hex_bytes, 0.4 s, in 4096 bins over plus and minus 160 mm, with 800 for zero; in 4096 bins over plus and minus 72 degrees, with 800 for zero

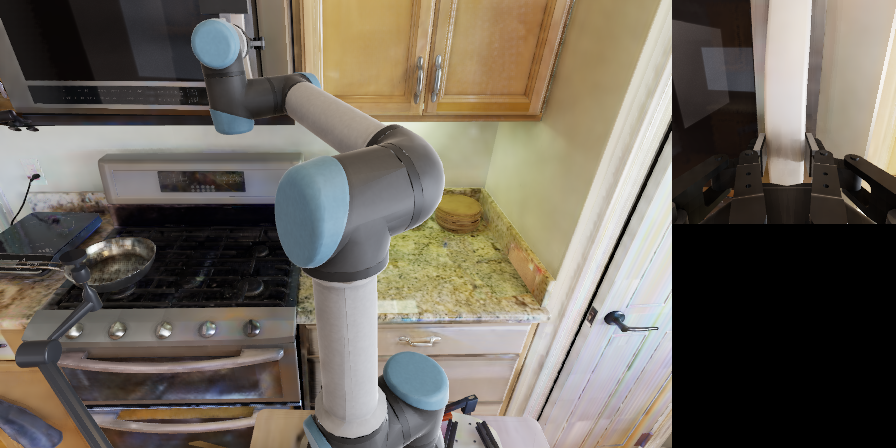R -227 105 994, -8 11 99, 100 0 8, 32. Camera 820, 0 52 86, 100 0 0

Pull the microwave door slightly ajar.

7AD7065037A5804809FFD
